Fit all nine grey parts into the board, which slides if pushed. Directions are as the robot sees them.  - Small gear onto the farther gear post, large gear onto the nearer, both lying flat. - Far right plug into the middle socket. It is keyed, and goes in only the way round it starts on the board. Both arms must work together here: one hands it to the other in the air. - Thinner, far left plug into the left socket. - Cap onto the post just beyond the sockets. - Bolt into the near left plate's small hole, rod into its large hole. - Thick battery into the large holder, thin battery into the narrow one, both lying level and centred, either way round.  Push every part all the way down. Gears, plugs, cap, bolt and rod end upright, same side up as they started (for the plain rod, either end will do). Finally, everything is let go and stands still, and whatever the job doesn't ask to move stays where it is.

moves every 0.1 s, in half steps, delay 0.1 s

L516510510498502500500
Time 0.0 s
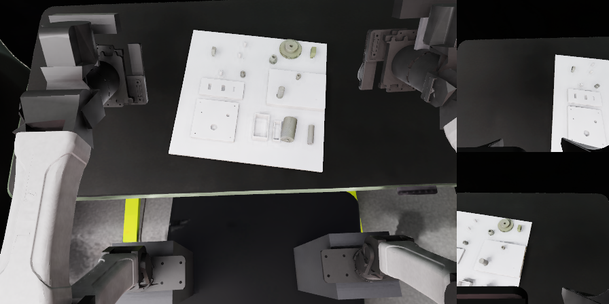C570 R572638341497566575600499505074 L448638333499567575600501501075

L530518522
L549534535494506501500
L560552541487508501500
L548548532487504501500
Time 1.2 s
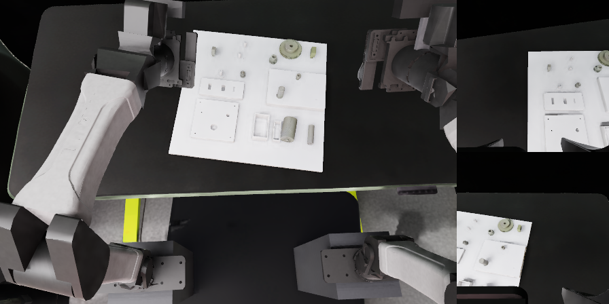C570 R572638341497566575600499505074 L472651350509574567599501485075

L546550523484512506500
L551546529484514506500
L567554539482518506500
L551552520482514506500
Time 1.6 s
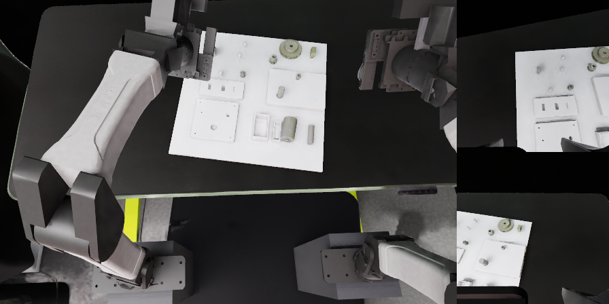C570 R572638341497566575600499505074 L479656356512578562598502479075

L549554518482516506500
L554552523482518506500
L570556535482522506500
L555554519484518506500
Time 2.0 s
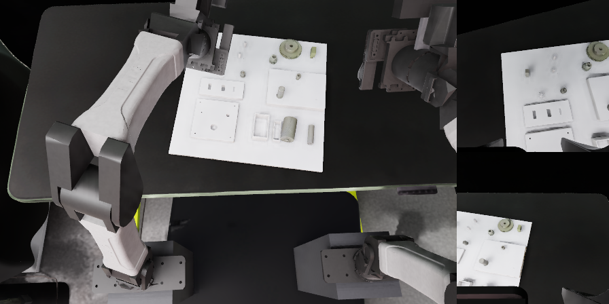C570 R572638341497566575600499505074 L487661362513582556596503473075

L555558518485518504500
L556556522485516504500
L563558530485516504500
L559564520483516504500
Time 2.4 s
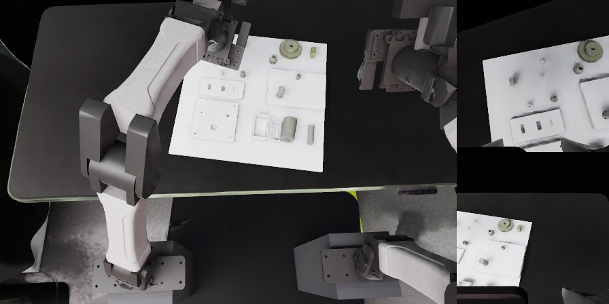C570 R572638341497566575600499505074 L495666367516585551594503466075

L552562515485514504500
L542554512487512503500
L535546508489510503500
L527540500491510504500
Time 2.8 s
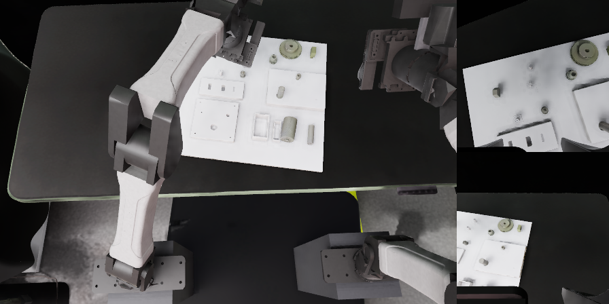C570 R572638341497566575600499505074 L501671372517587547593502462075

L521542497491508504500
L520544495491508504500
L520548495489508503500
L520550495489508503500
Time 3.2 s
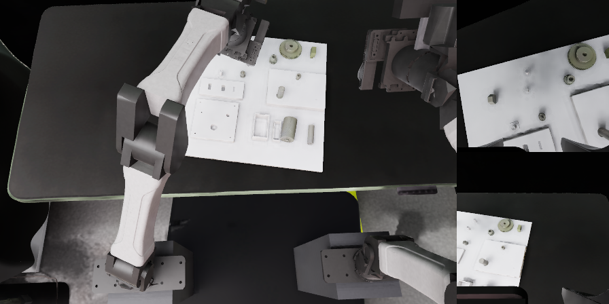C570 R572638341497566575600499505074 L503672373518586547592502461075

L520550495489508503500
L520548495488506505500
L516544492489506503500
L515540489491506504500
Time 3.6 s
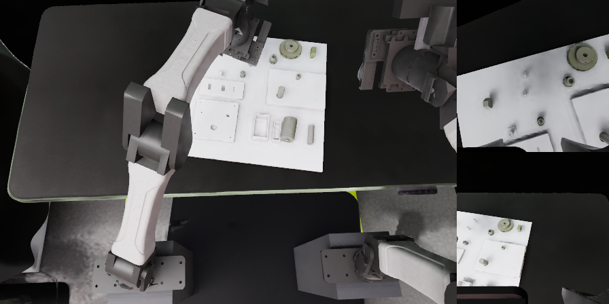C570 R572638341497566575600499505074 L505674375518587546592502460075

L512536486491506504500
L509536488491506504500
L511536488491506504500
L510536486491506504500
L510532486491504504500
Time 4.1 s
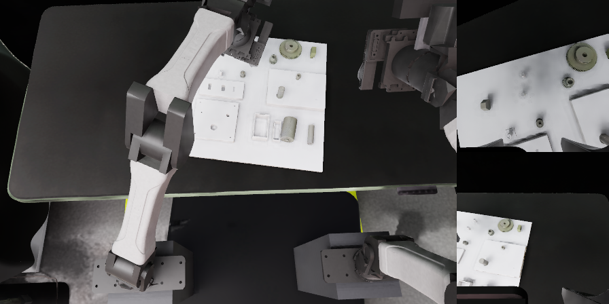C570 R572638341497566575600499505074 L506676374518588544591502459075

L505522489493502502500
L501510496
hold
hold
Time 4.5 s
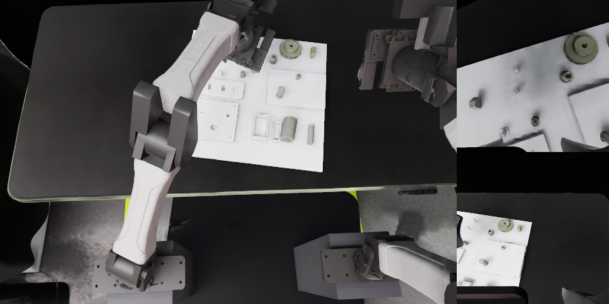C570 R572638341497566575600499505074 L506679373517589541591502458075

L498496501
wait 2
L503518505500500500462
L506534510500500500462
L506538510498500500476
